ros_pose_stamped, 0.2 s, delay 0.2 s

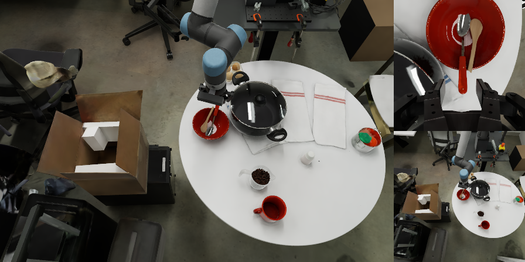R 590 -223 174, -17 10 -98, -31 -95 -4, 42. Camera 1234 -305 1106, -47 0 -88, 0 100 0
pose: {position: {x: 0.5901, y: -0.2229, z: 0.1736}, orientation: {x: -0.983, y: 0.157, z: 0.093, w: 0.035}}
gripper: {position: 0.0423}

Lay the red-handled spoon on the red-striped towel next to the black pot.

pose: {position: {x: 0.5502, y: -0.2156, z: 0.0948}, orientation: {x: -0.950, y: 0.161, z: 0.229, w: 0.136}}
gripper: {position: 0.0336}
